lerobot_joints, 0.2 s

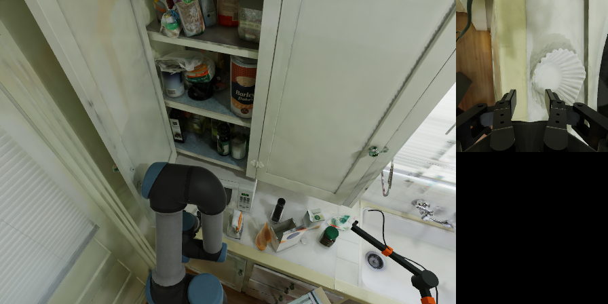R joints -210 -59 158 -209 -93 -78, 61 357 105, 21 28 -94, 63 69 35, 39. Camera -5 -200 1322, 25 60 -76, 93 -37 1
{"j1.pos": -209.7, "j2.pos": -59.1, "j3.pos": 157.5, "j4.pos": -208.9, "j5.pos": -92.5, "j6.pos": -78.1, "grip.pos": 45}

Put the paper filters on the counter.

{"j1.pos": -207.8, "j2.pos": -39.5, "j3.pos": 157.7, "j4.pos": -236.0, "j5.pos": -95.0, "j6.pos": -77.1, "grip.pos": 45}
